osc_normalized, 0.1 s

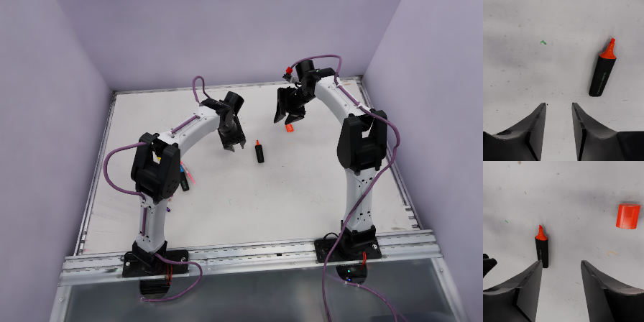R 456 -148 115, 27 43 -86, 10 -90 -42, 45. L 375 24 81, 28 -16 -95, 19 -96 22, 29. Camera -137 27 889, 48 -2 -87, -7 -100 -2

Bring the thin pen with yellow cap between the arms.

[-0.037, 0.074, 0.035, 0.071, 0.009, 0.002, -0.04, -0.005, 0.086, 0.004, 0.025, 0.007, 0.043, 0.36]
